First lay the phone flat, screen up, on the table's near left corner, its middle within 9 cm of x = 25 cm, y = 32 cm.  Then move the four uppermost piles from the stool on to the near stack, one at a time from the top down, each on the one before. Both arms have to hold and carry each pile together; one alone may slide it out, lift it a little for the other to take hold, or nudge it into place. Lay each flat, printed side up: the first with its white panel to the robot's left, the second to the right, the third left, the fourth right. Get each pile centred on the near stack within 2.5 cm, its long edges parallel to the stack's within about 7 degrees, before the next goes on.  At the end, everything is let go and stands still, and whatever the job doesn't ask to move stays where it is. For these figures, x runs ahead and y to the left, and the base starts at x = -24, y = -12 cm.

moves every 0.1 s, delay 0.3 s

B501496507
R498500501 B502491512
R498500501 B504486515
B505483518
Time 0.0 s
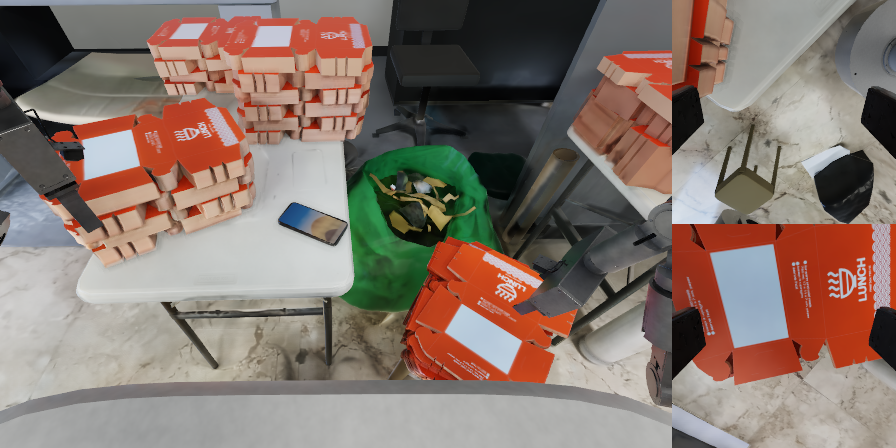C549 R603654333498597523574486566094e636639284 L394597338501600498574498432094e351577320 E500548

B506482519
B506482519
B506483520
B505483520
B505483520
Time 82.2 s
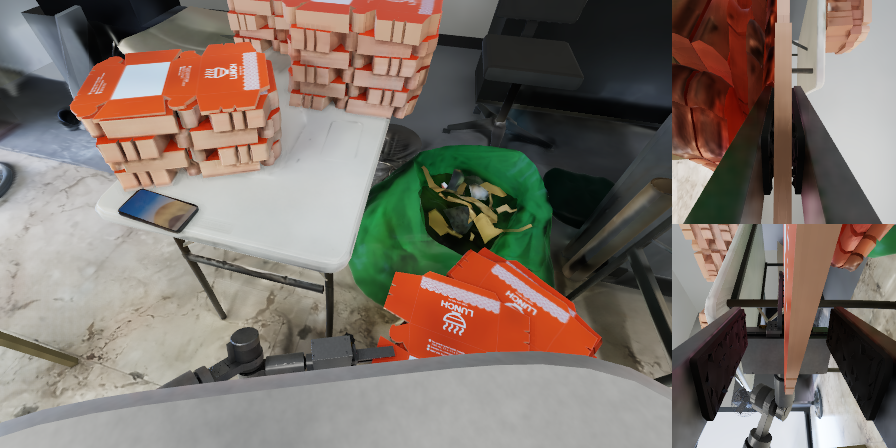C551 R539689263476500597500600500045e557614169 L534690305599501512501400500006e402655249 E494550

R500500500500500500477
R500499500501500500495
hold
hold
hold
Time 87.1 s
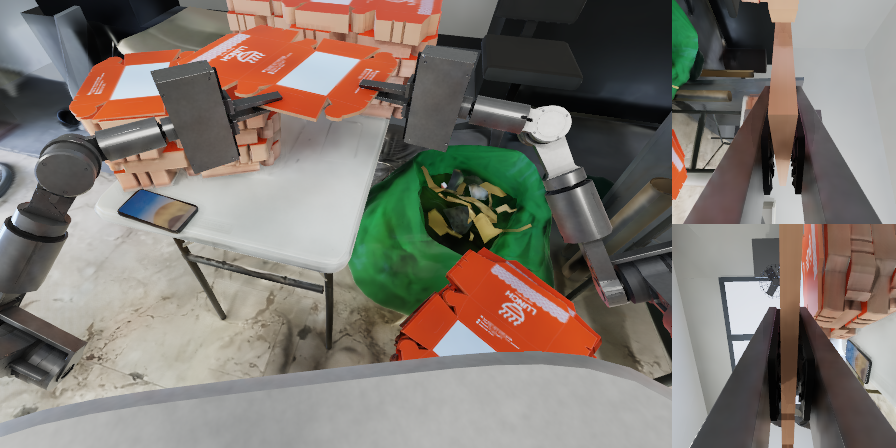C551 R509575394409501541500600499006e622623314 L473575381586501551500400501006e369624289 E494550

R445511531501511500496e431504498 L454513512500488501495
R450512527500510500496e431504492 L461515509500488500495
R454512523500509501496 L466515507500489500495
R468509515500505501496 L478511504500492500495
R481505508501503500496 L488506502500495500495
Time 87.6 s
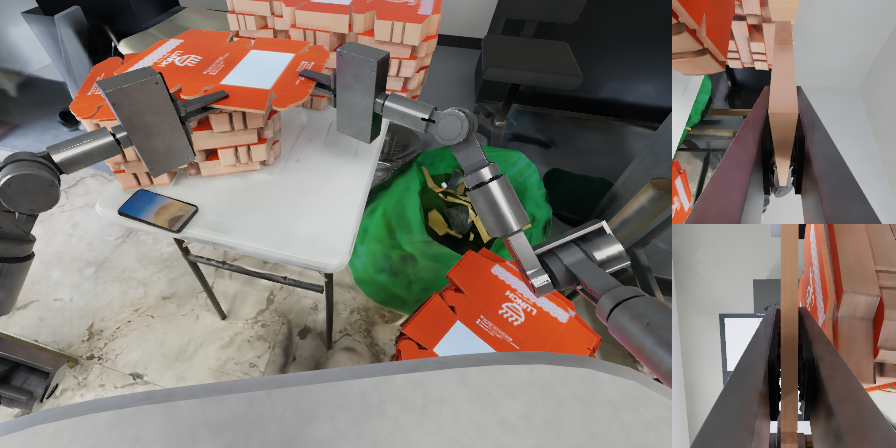C551 R480580412419501559500600499006e592623318 L446580389573501568500400501006e363629280 E494550

R491501504e484500495 L495503500
R498500501e491502496
hold
hold
hold
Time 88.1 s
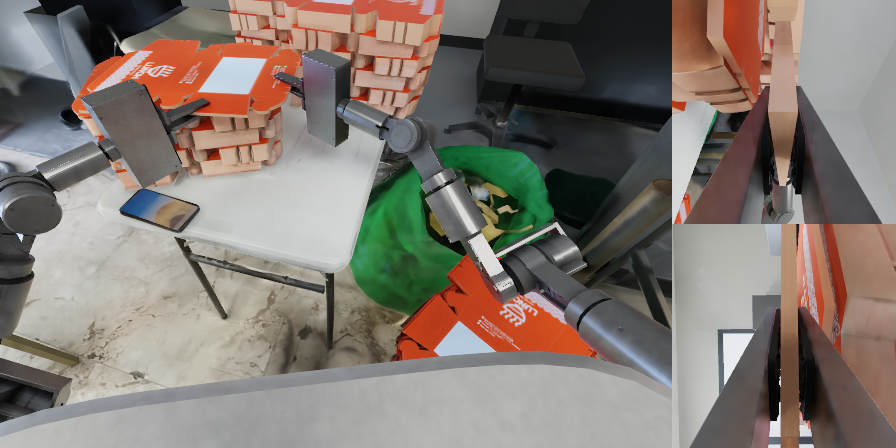C551 R469584419425500566500600499006e576622316 L437584390565501576500400501006e365635274 E494550

R501502503500498500496 L504502500
R502506506500497500496 L507506501500499500495
R504511509500496500496 L510512502
R504515510500494500496 L512516502500498500495
R503513507500496500496e497501498 L508514501
R502509503e490506492 L504511500
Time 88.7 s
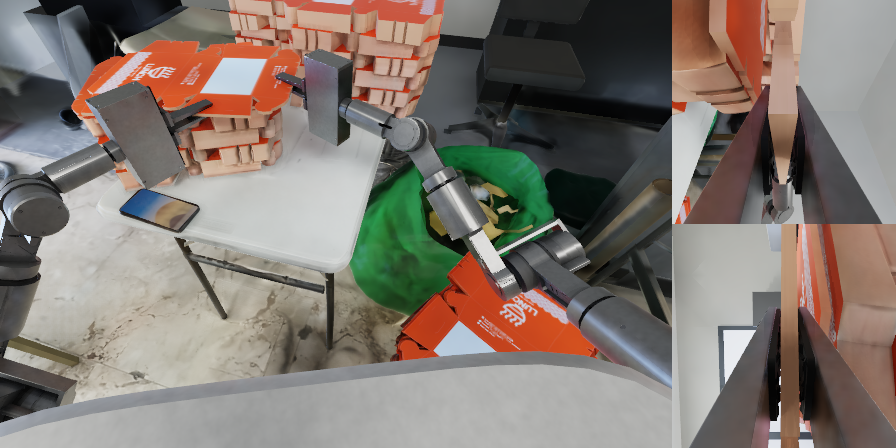C551 R470586420423500563500600500006e577622317 L439586391565501576500400500006e367636273 E494550

R500505500 L502505499
hold
hold
hold
R500500500500500500540 L501500499500500500540
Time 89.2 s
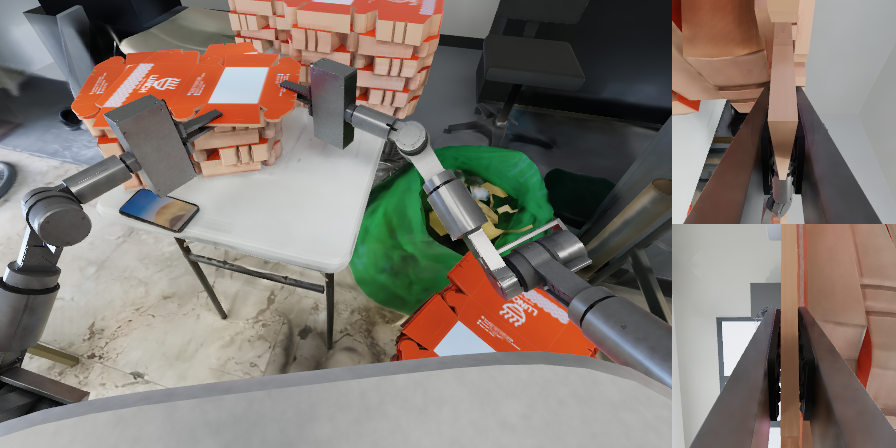C551 R471591422420500559500600500006e578622317 L441591392563500577500400500006e371639271 E494550

R500500500500500500540 L501500499500501500540
R500500501499500501540 L500500500500500499540
R500500500499500501540 L500500500500500499540
R500500500500500500537 L499501500500500500536
R500500500500500500516 L500500500500500500515
hold
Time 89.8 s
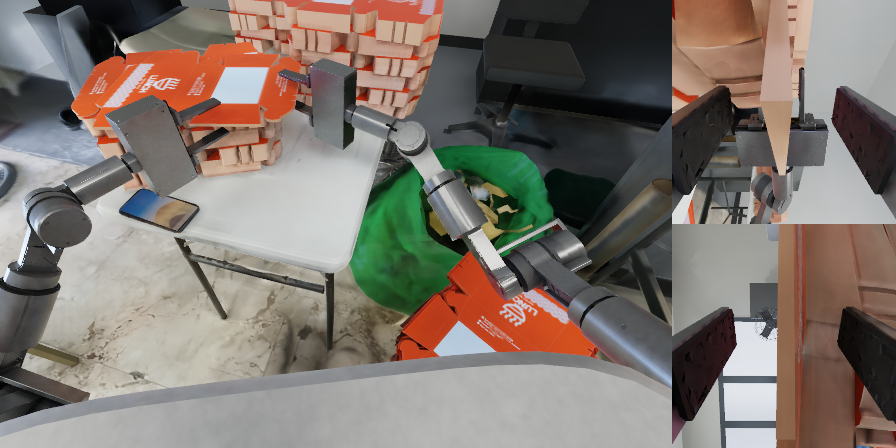C551 R471591423420500560501600500068e578622317 L443591391564500577500400500069e371639271 E494550

hold
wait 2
R507499496 L495499494
R513498491 L490498488
R524497483 L481497479
R533497476 L475496471
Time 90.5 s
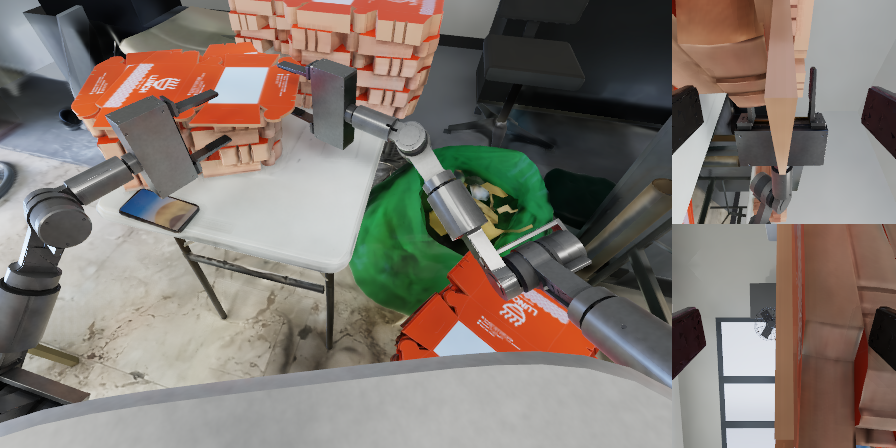C551 R471591422420500559500600500094e579622316 L443590390564500577500400499094e370639270 E494550

R527493481499503498500e512510482 L478493477498502502500
R518488486497506497500e497505488 L483488485497503504500e383408499
R507478491495511495500e478500500 L487477496495506506500e392388520
R500473496494515492500 L488469499495511510500e418373527
R495476502497510494500 L488474506496506507500
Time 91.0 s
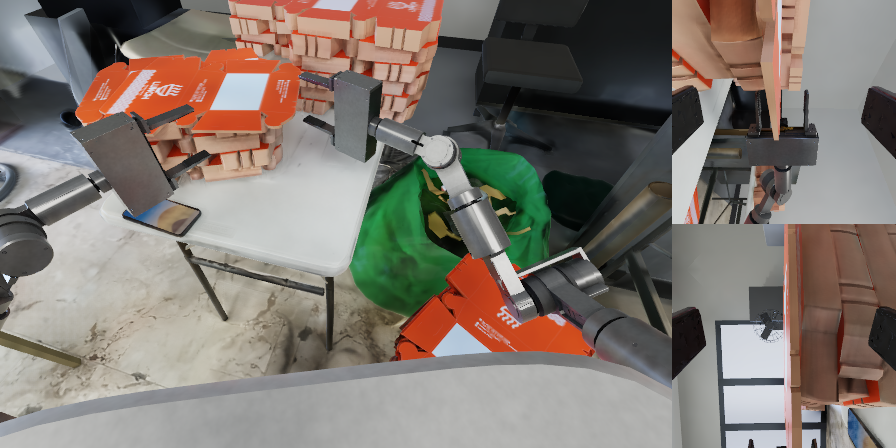C551 R481592416421502561502600498094e583631314 L430592382565501576500400502094e348632264 E494550

R491485507498504496500 L491483510497501503500
R488495514499499498500 L496494510499498501500
R486497518500496500500 L496497511500496500500
R486499519500496501500e490486508 L496500511500496501500e506509505
R485499519500496500500e488486508 L496500511500496500500e506508505
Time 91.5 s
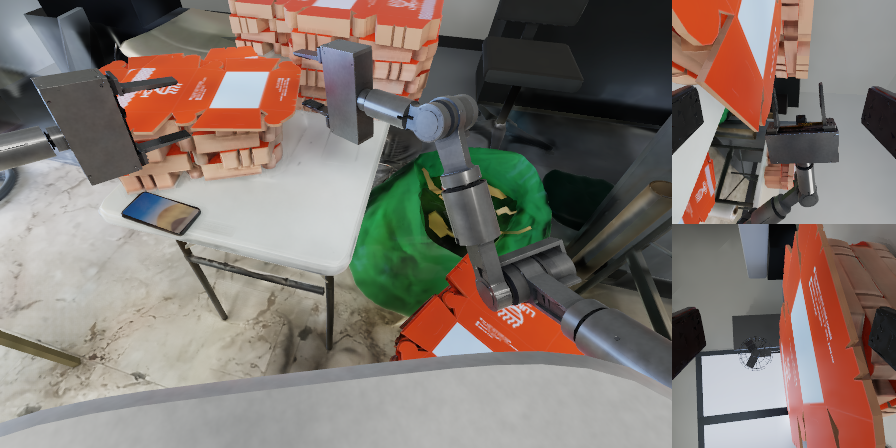C551 R478583417433514573510599490094e569626317 L425582385572514568510401509094e316592274 E494550

R484499518499496500500 L496500512501496500500
R485498519500496500500 L497500512501496500500
R485499519500495501500 L497501512500496500500
R485499518500495501500 L496501511500496500500
R485498519499496501500e486478508 L496500511500495500500
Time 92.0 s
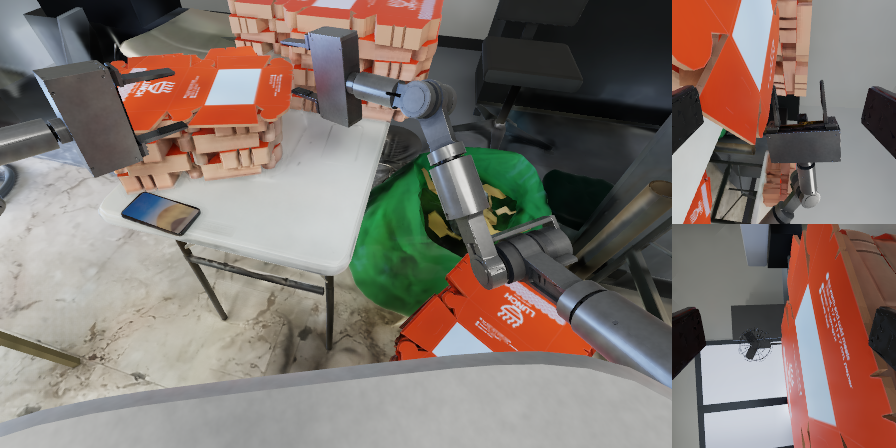C551 R471583429428515568511599491094e566617323 L422582391566514573510401510094e320597277 E494550

R484499518499496501500e483476508 L497500512500495500500
R486498514499496501500 L497500510500497500500e506504506
R488497512499497501500 L498500508500498500500e503501504
R493498506 L499500504
R496500499
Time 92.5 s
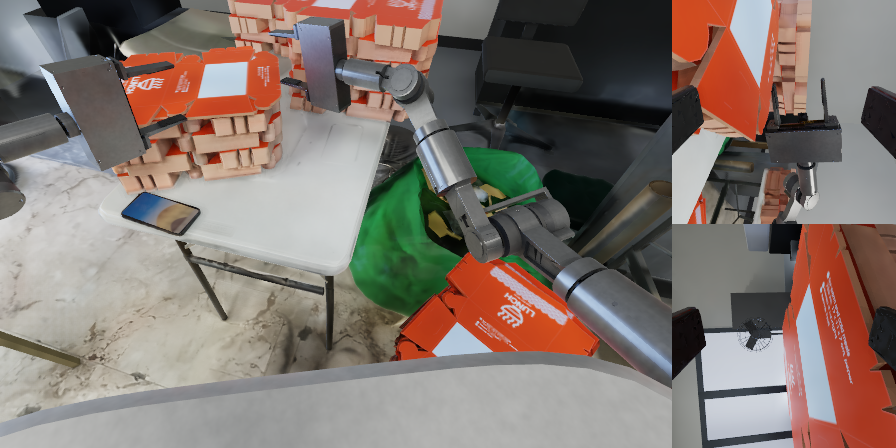C551 R464583439423514562512599493094e561606328 L420582397560514579509401510094e325603280 E494550

R498500499
hold
hold
hold
R499501498
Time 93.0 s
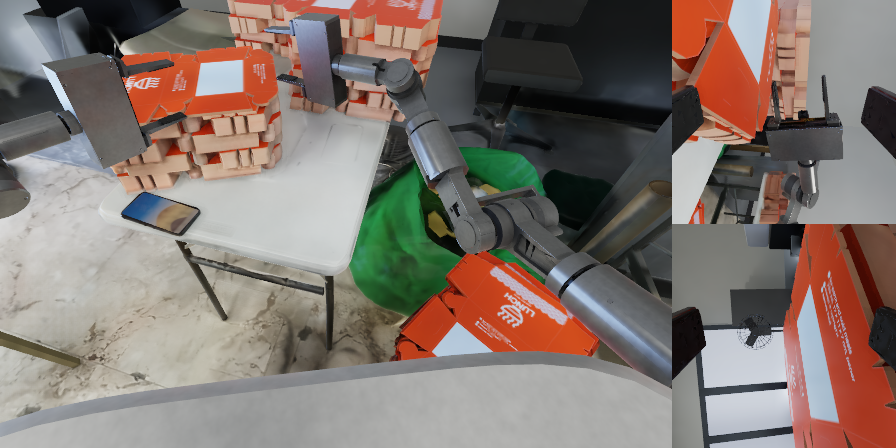C551 R461582442422514560512599493094e556601328 L419582399559514580509401510094e326603280 E494550

hold
R505496495499500500460 L497498496
R510492491499500500460 L494495492
R521485484501499500460 L489488484
R530479479501500500464 L484482479
R534495480501500501479 L491484484499501500500
R534512482502498502493 L500488489499502500500
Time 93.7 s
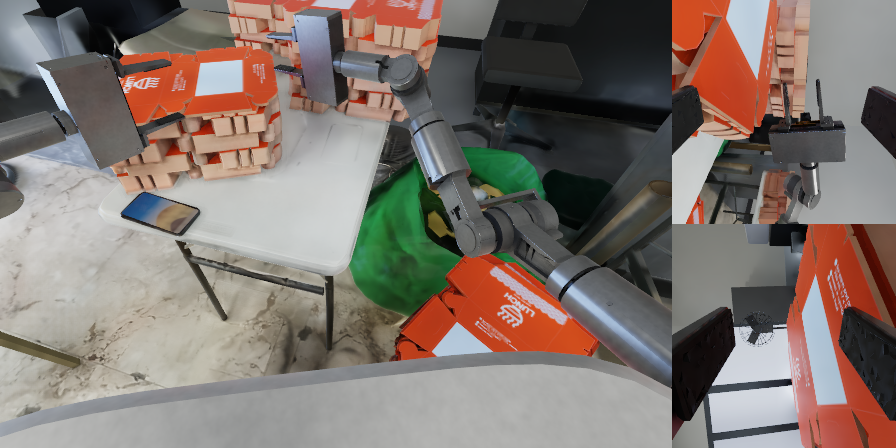C551 R463579437420514559511599492051e557605327 L418580396559514579509401511094e324602279 E494550

R542526479503498503500 L515496498498505501500
R550533475504498504500 L528503506497507501500e504479519
R554536472503498504500 L541504507496509500500
R555534470502499504500e526544463 L550505507495511500500
R555532469502500503500e524540460 L555506502494512499500
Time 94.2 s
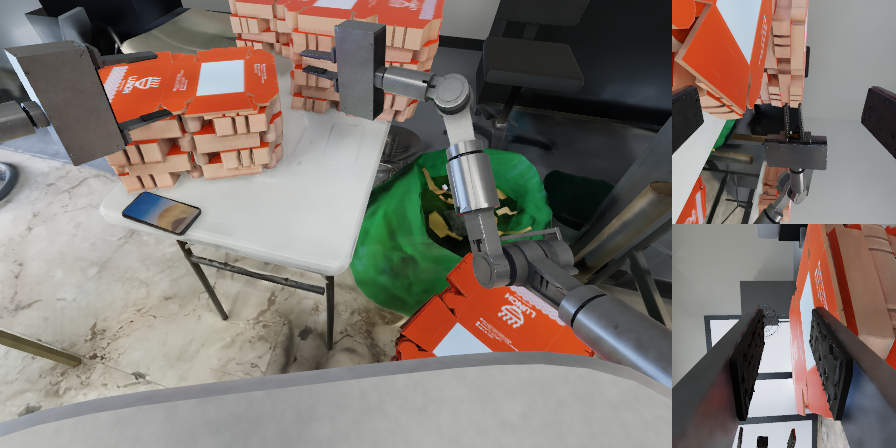C551 R483581425418508557508600497025e569621320 L419575391563516576510401513094e319593278 E494550

R554531467502500503500 L557507498494512499500
R554530466502501503500 L556508492495512498500e535514528
R554529466502501503500 L556508488495511498500e539527525
R554528465502501503500 L556512483494510497500
R554526464501502502500 L554512480495510497500
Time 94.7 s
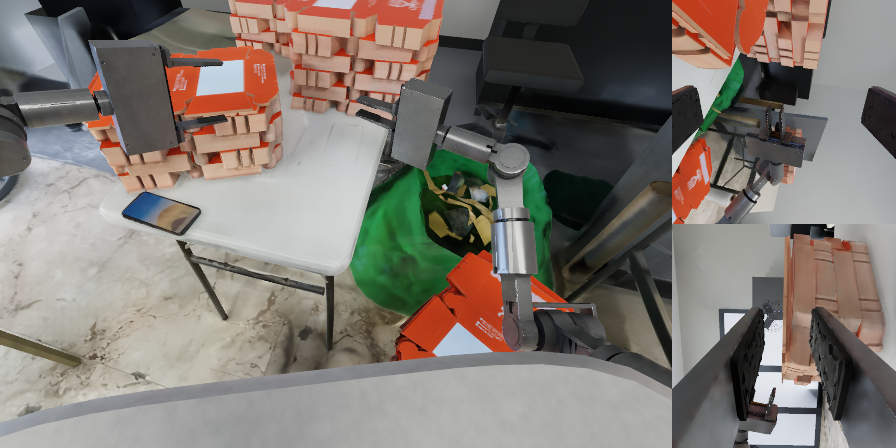C551 R512597408417499556501600503025e585643300 L447579392577523559513403520094e329585294 E494550

R553526463501502502500 L551513476496509497500
R553526462501503502500 L551513473496508497500e538534509
R553526462500503502500 L549516471496507497500e542540505
R553526462500503501500 L549516469496507496500
R553525461500504501500e513506449 L547517467497507496500
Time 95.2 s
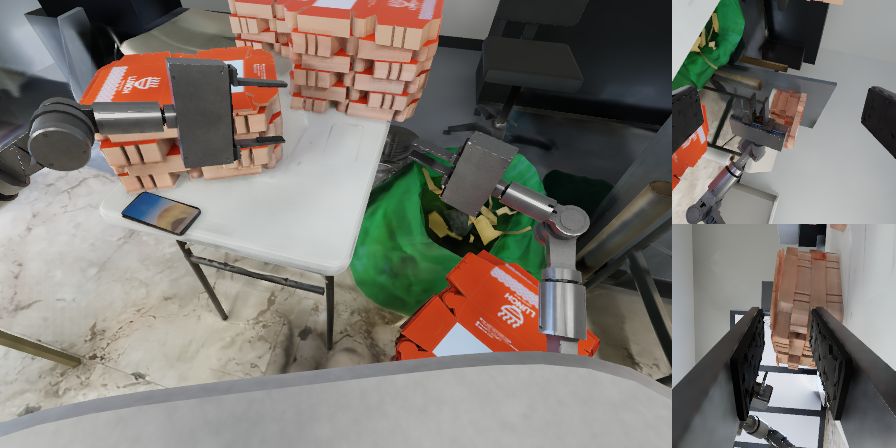C551 R541611389419493559496600507025e600655275 L475586382588523542513404527094e347596304 E494550

R552525460500504501500e509503449 L545519466498506497500e538538493
R552525461500505501500 L543521465498505497500e542544488
R551526461500505501500 L543522463498505497500
R550526460499505501500 L541525463499505497500
R550526460499506501500 L539527463499504498500e542542474
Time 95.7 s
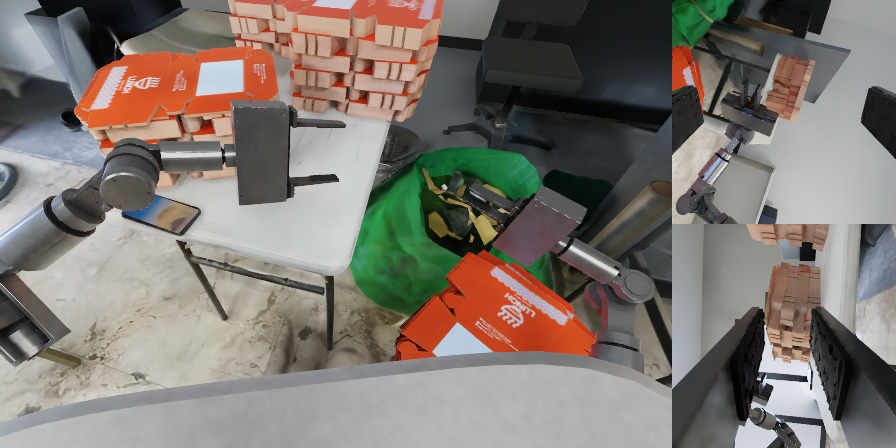C551 R570623368424490564494599509024e609659248 L501595365593520530510405530094e367615303 E494550

R550528460499506501500 L537530464499503499500e545545467
R549529460499506501500 L536532464500503498500
R549530461499507500500 L533536466501502499500
R548530462498507500500 L531540467502502501500e535533458
R547532462498508500500 L528544471503501502500e535532455
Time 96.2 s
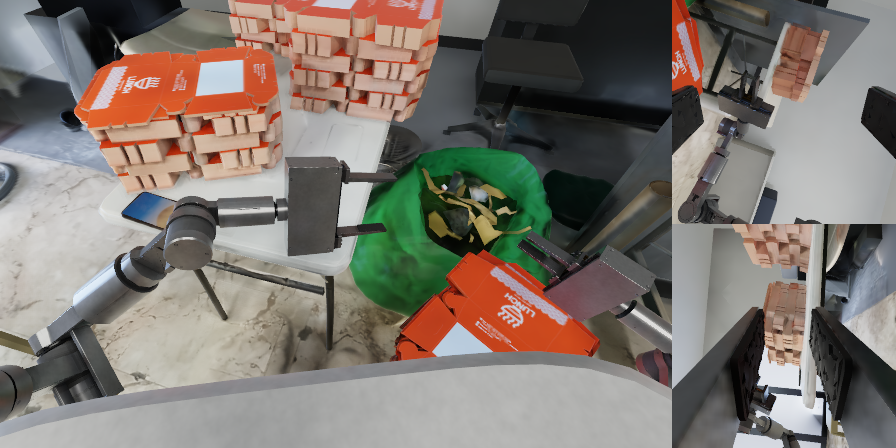C551 R598637347431489572494599510024e614656223 L522610345596516522509405531094e388635291 E494550

R546534462498508500500e497493479 L526548475502500503500
R544537463498509500500e498494484 L520552483504500505500
R543538464498509500500 L516555489505499506500e520516465
R541542466497509500500 L510556497506498507500e521515466
R539544468497510500500 L507557502506498508500
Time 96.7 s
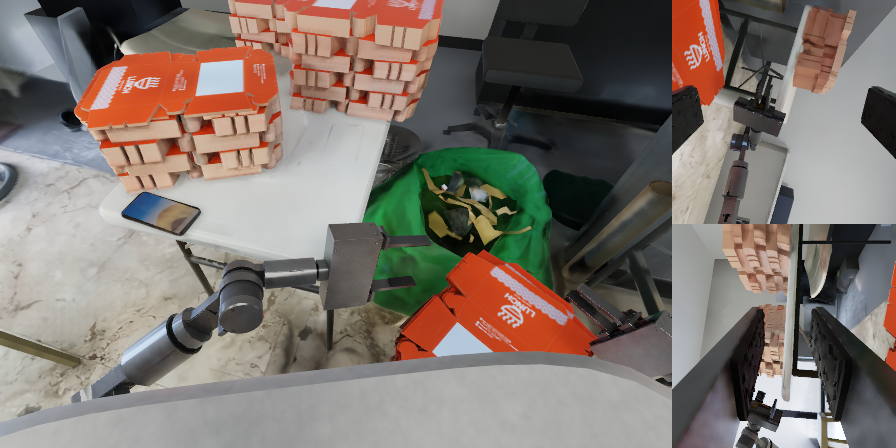C551 R624655327442491581496600508024e615651209 L538633330596519521514404525094e402650272 E494550

R537547471497510499500 L502555510506498510500
R534551473497510499500 L499553516506497511500e514503488
R528549478497510499500 L498547513505498508500e514503487
R523546482497509499500 L499541507502499504500
R515532489498506500500 L500528504
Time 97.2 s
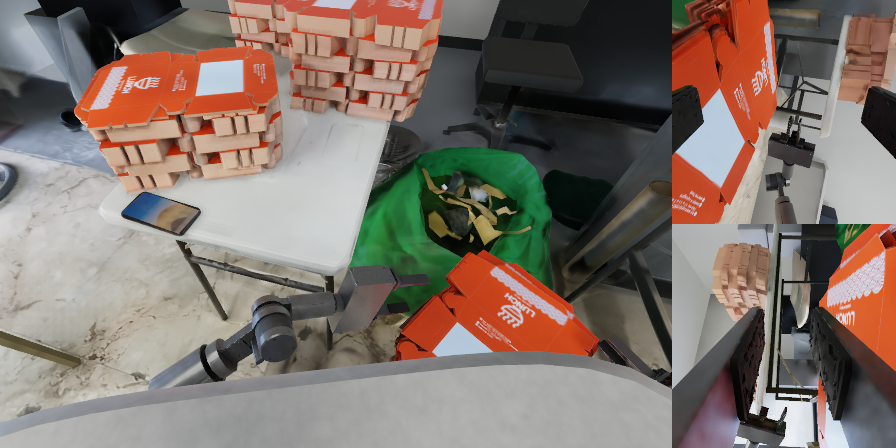C551 R646679309459496591498600504024e617649205 L541664332591532527529405514094e409655261 E494550

R509518494499504500500 L500517501
R504508497 L500508500e503501495
R501502500 L500502500e504502494
hold
hold
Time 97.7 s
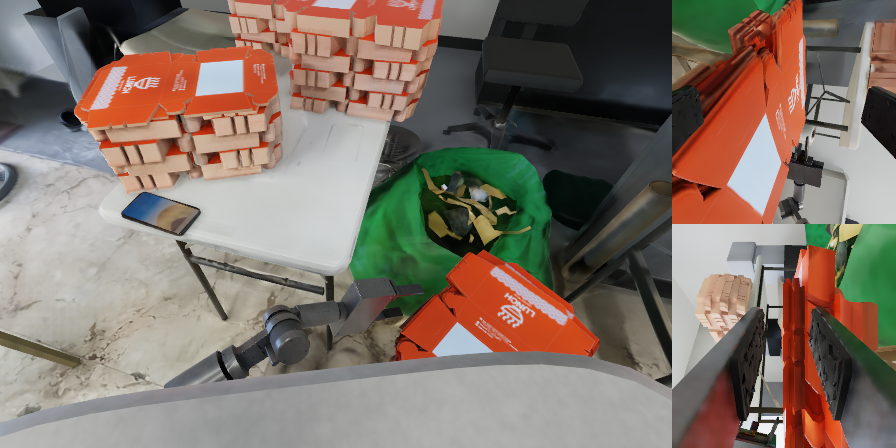C551 R654697302470500595500600500024e621649208 L541680335589536530534407511094e412655259 E494550

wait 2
R499500503 L501500496
R498500507 L503499492500501500500
R497500513 L503505492
R496500516 L502511495
R496500517 L501512498
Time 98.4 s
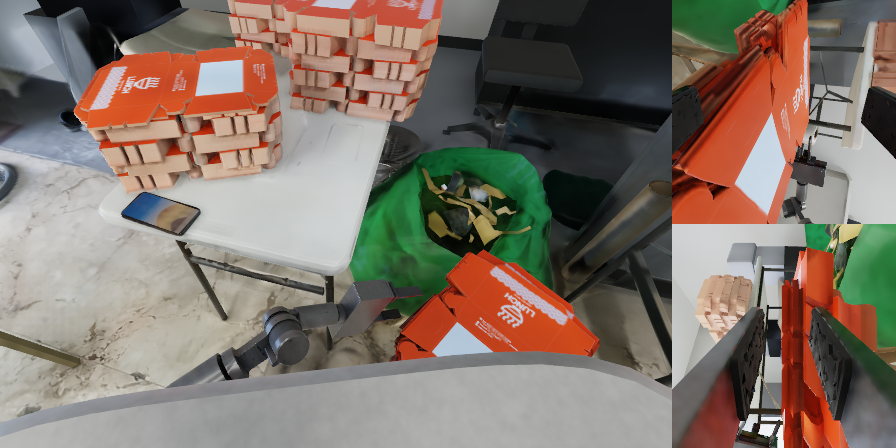C551 R655697303470500596500600500024e621649209 L541681334588536529534407511094e413656257 E494550

R496501518 L500510499
R497500514 L505506498e510501493
R497500509 L510502496e516500491
R498500505 L517500492
L521500491
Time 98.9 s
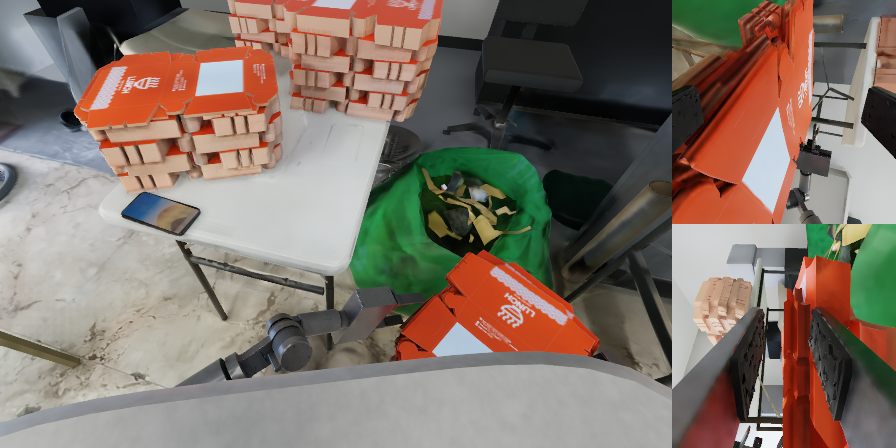C551 R654696311471500596500600501024e619651212 L543685332589536529534407511094e414656256 E494550

L522499490
L522499490
L522500490
L522500490
L518499492
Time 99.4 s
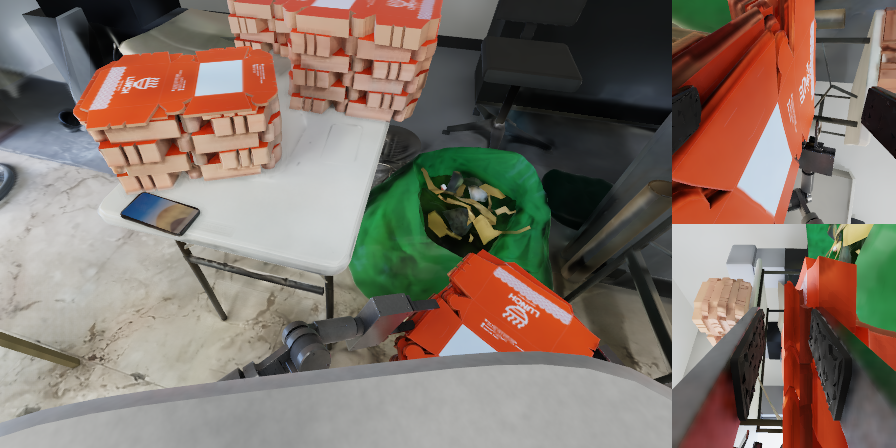C551 R653696313471500596500600500024e619651213 L552685328589536529535407510094e423655251 E494550

L514500493
L507500497
L502500499
hold
hold
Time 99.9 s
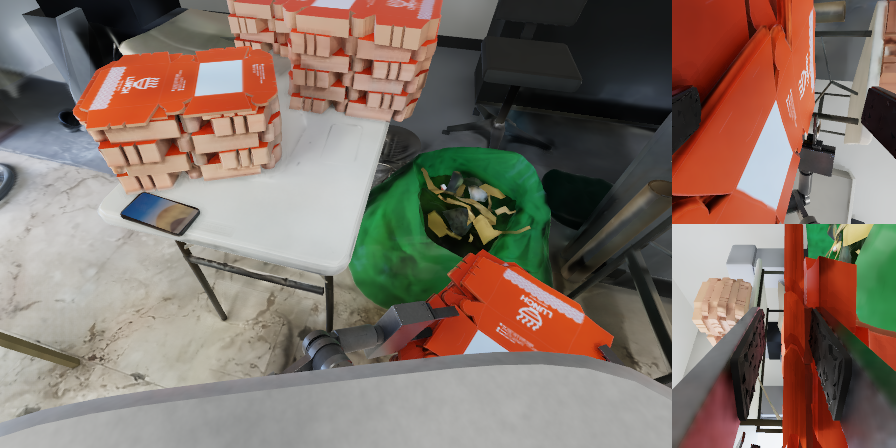C551 R653696313471500596500600500024e619651213 L561685324589536529534407510094e431654248 E494550

R501501500500500500476 L496497498500501500460
R500501500500500500477 L492494497500501500460
R500500500500500500492 L482490493500501500468
R500500500500500500492 L473486488499503500484
R496498495500501500492 L468488479498508498494
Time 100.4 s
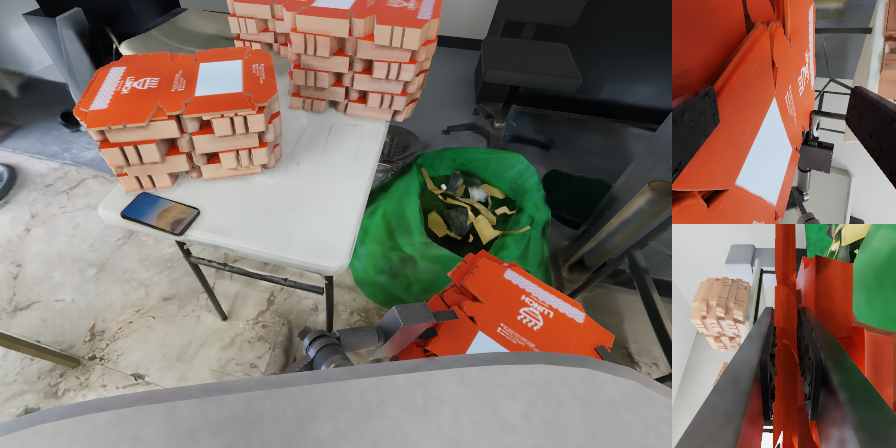C551 R653697313471500596500600500010e618651213 L561684323589536528534407510067e429654248 E494550

R493497490500503500492 L466491473498512496500
R486499482500506500492 L462496469498513495500
R480500477500509500492 L460499467497513494500e450504504
R477501475499510501492 L461504466497512494500e460504491
R476501474499509501492 L463506463497511493500
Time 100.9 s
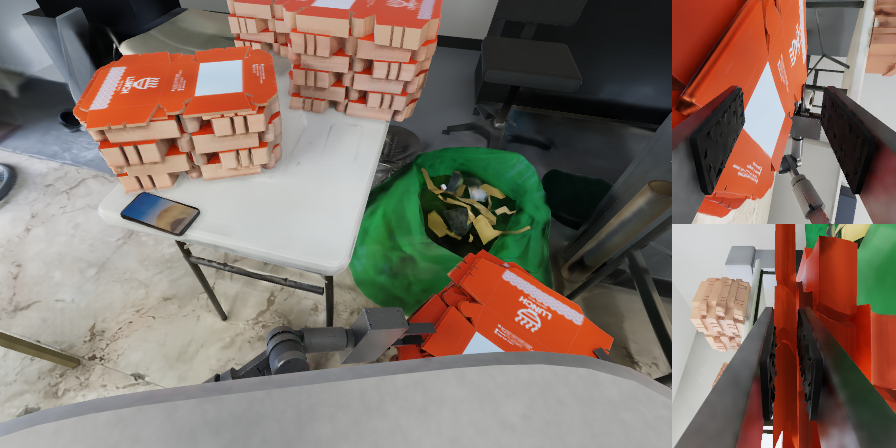C551 R650696311474500596501600500010e613651209 L546677312594532515531405509044e410658250 E494550

R476501474500509501492 L466513463499510491500
R477501475500509501492 L470520463499510490500e485505477
R476501476500509501492 L484524469499508490500e508506475
R475501476500509501492 L497526473500507490500
R475501476500509501492 L510526481501505491500
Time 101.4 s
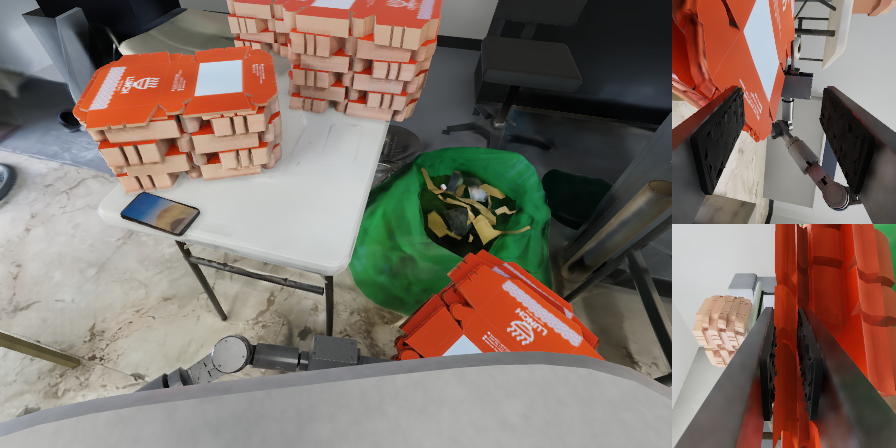C551 R638696297491501600501600499010e589648198 L526681293598518492519402503044e390659249 E494550

R476501477500509501492 L520526488501503492500
R481500483500507501492 L526518491501502494500
R486500488500505500492 L529509494500501496500
R493500494e496493490 L527504495
R498500499e505495489 L525500496
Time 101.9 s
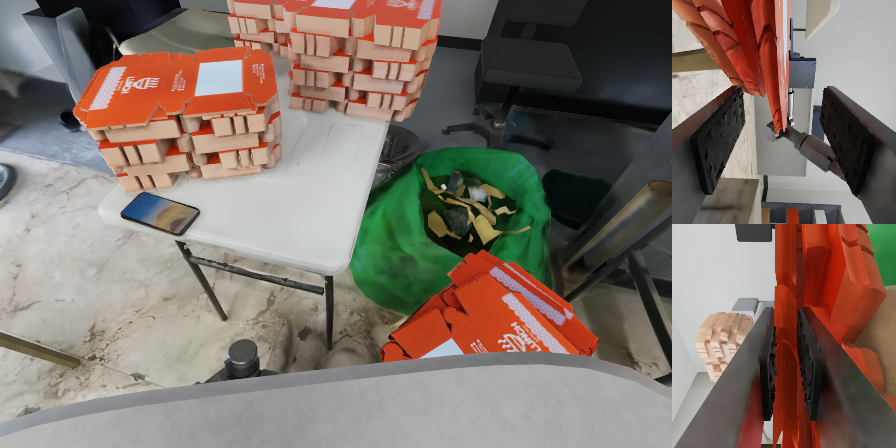C551 R626697285507501600501600499010e568641194 L528697281598504482504400500044e401660244 E494550

L519500497
L514500498e504498507
L507500499e498499506
Re503499496
Re504499496
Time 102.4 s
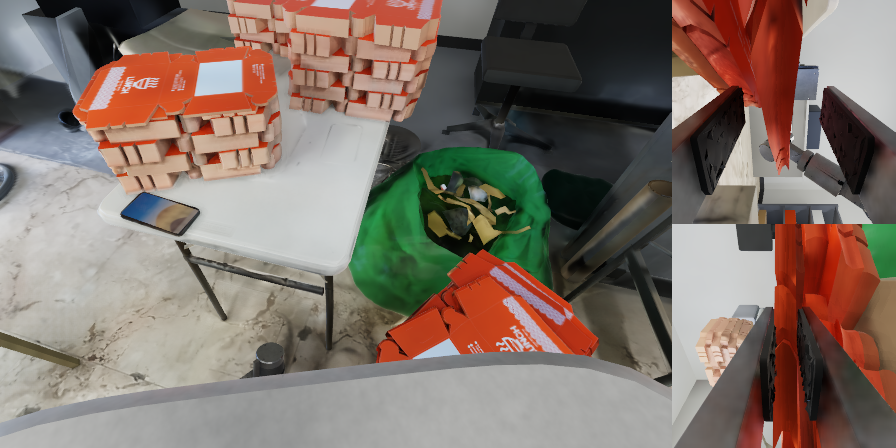C551 R624696282511501599501600499010e565638191 L540698279598501481501400500044e414658247 E494550

hold
hold
hold
L500500500500500500460
L500500500500500500460
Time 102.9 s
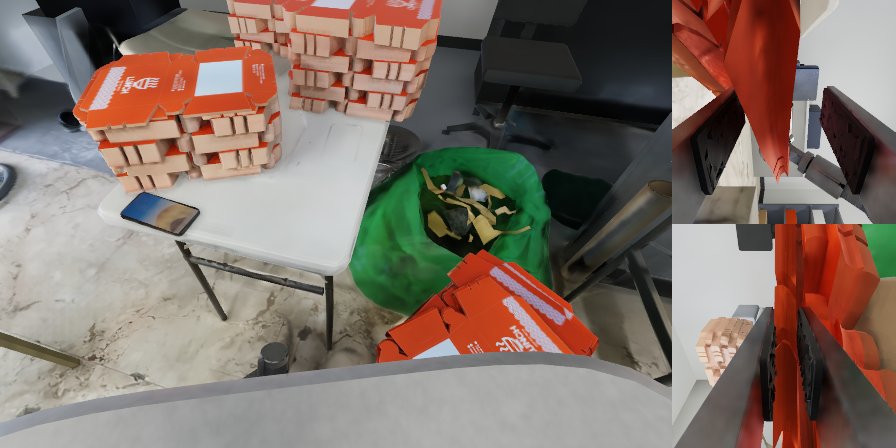C551 R624696283511501599501600499010e565638190 L542698278598501481501400500044e414658249 E494550

L500500500500500501478
L500501500501500501492
L500501500501500500492
L500500500501500500492
hold
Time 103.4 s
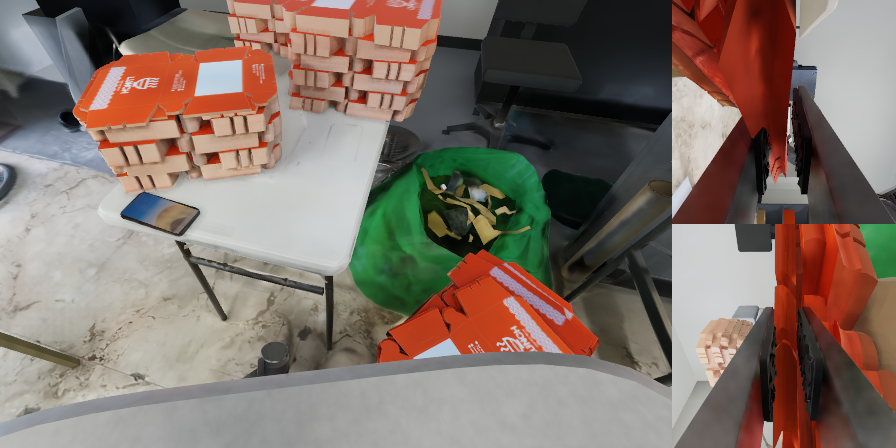C551 R624697282511501599500600499010e565638190 L542697278598500481501400501010e414658249 E494550

hold
hold
hold
R500493502500498500492 L500493501500499500492
R500486504500496500492 L501486503
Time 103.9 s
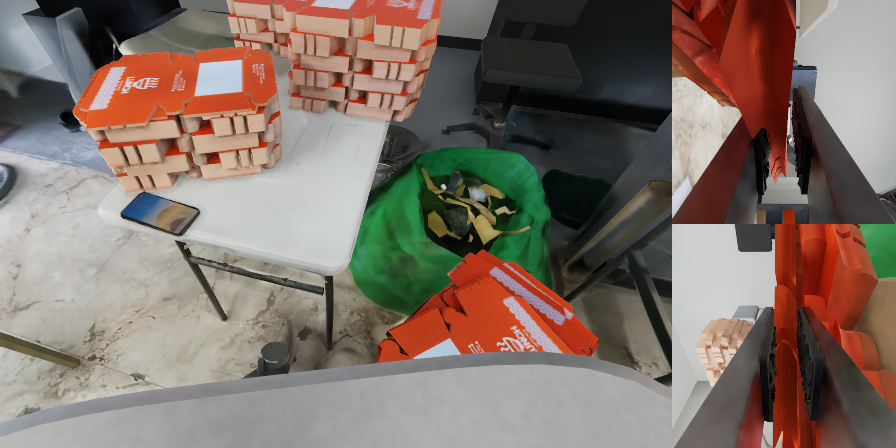C551 R624697282511501599500600499010e566638189 L542697278598500481500400501010e413658248 E494550

R499471511500490500492 L501472507500498500491
R499459517500484500492e529489473 L502459510500497500491
R498452523500480500492e545491472 L501454514500496500491
R496450527499477500492 L499450518500496500492
R493450530500477499492 L496450522500497500491
R492450532500477499492 L495450523500497500492
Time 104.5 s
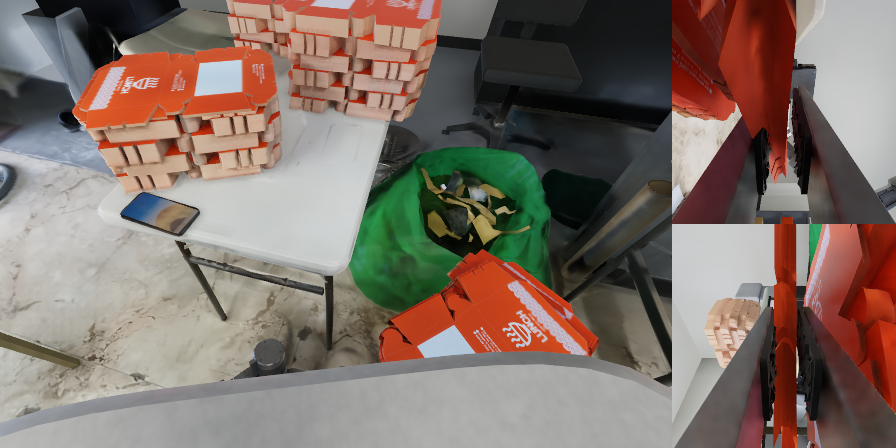C551 R624682289493501600500600499010e575635183 L543682282599500485500400500010e407659247 E494550

R489450533500478500492 L492451525500497500491e494498509
R486450534500479500492 L489452526501498500492e499498506
R483452535500480499492 L486452527501498500491
R481452536501481499492e559511536 L484452528500498500492
R478452536501482499492e554512544 L480454530500498500492e496493518
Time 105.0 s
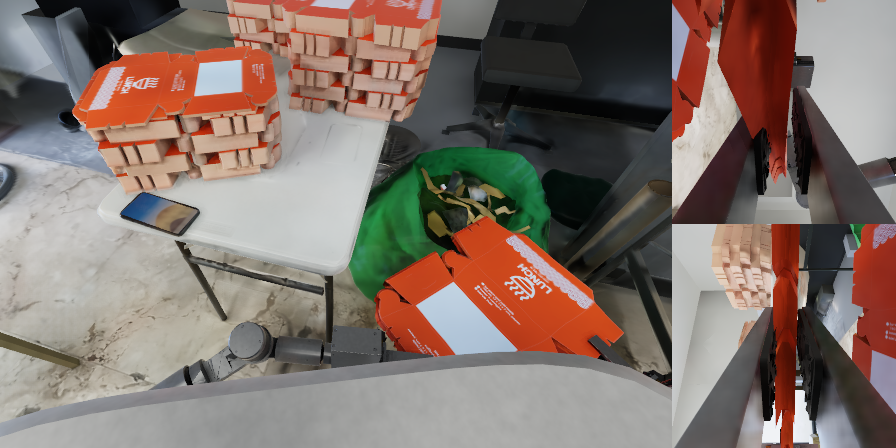C551 R619655306453501588500600499010e607635181 L541655294600500491500400501010e399658254 E494550

R475452537501482499492 L477454531501498500491e497493517
R471454537501484500492 L474455531500498500492
R468455538501485500492 L470457532500498500492
R465457537500486499492 L466459533500498500492
R462458536500488499492 L463460534500497501492
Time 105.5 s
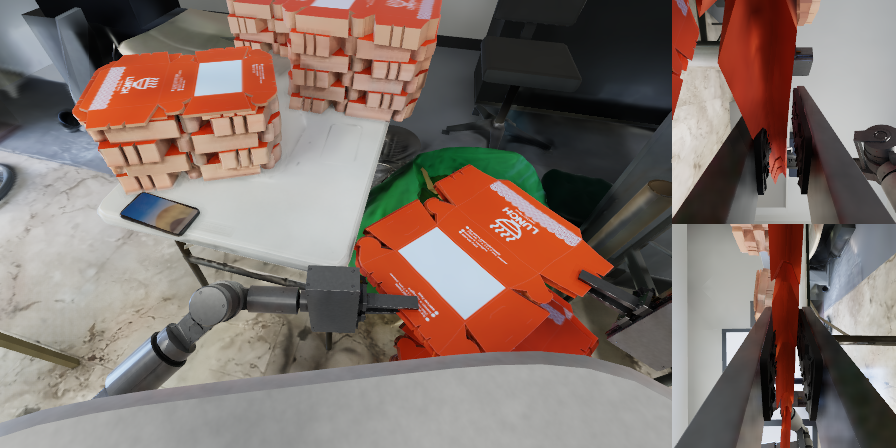C551 R607629326426501567500600499010e637639202 L530629311600500496500400501010e395654264 E494550

R458460536501489500492e515506575 L459462534500497501492
R455461535501490500492e505506578 L456464534501497500492
R452463534502492500492 L453466534501496500492
R449465533502492500492 L450468535500495500492
R447469530501493500492 L447471535500494500492
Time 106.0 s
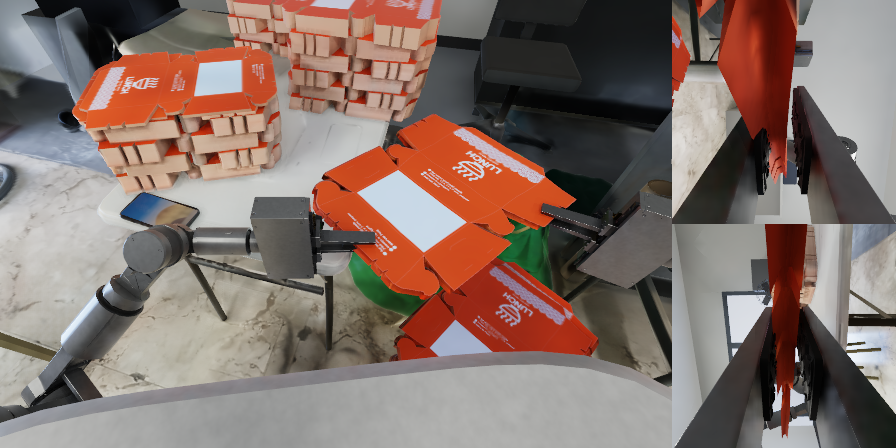C551 R585607346412501548500600499010e652641239 L510607329600500500500400501010e383645278 E494550

R445470528501495500492 L445473534500493500492
R443474527501496500492 L443476533500492500492
R442475525501497500492 L442479533500492501492
R441478522 L440482532500491501492
R441481520501498500492e454497545 L439484531501490500492e473489494
